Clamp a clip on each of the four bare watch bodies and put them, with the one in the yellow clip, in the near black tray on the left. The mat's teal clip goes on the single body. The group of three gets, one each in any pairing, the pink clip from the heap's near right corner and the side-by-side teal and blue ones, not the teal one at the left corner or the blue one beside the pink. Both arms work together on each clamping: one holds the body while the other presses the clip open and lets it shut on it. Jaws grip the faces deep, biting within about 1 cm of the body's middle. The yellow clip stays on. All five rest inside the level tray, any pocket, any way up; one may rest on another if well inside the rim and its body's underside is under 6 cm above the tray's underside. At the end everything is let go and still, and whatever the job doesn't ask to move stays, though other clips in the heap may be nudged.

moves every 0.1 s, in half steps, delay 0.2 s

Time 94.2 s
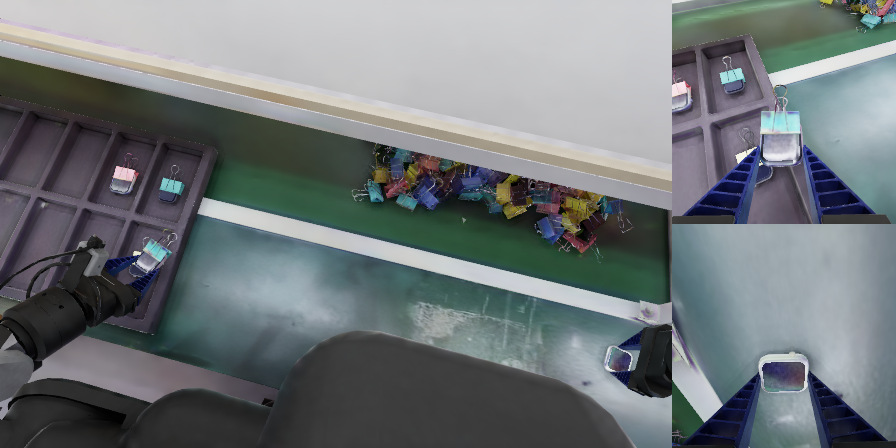C572 R640720251500600500455500411050e623616197 L419703295544563564584498445045e384590242

R501470498 L430506511499484502490
R502462499 L430506511499482502490
R502466501 L432506510499482502490
R501474502 L436506509501484502490
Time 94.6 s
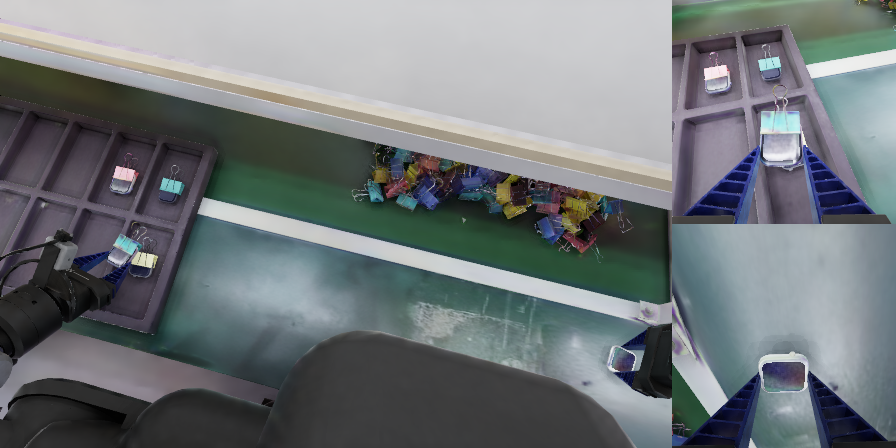C572 R639716251500600500455500411050e624613196 L403704298534564569590498457045e384591241

R500486500 L458504506501490502490
R500494500 L466502504498492501490
L464502507498492501490
L464504507501492502490
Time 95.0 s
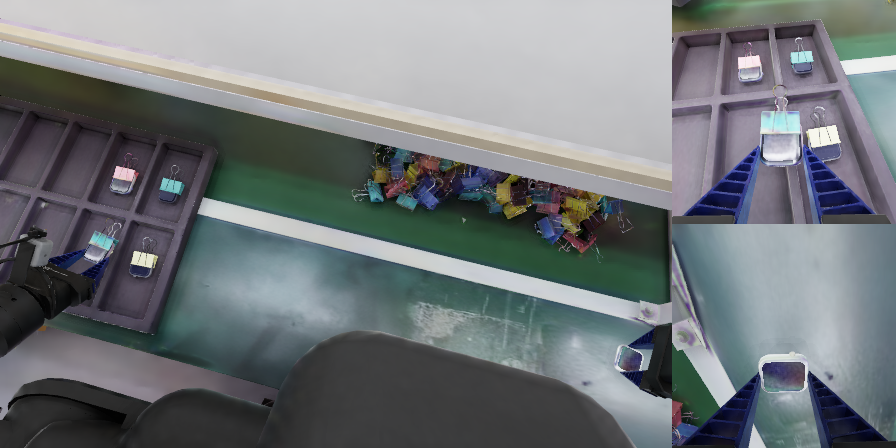C572 R639712251500600500455500411050e625610195 L393704300526564572594499466045e383592240

R502496501 L472504504500494500490
R502496501 L484502501
L487500504501496502490
L487502504
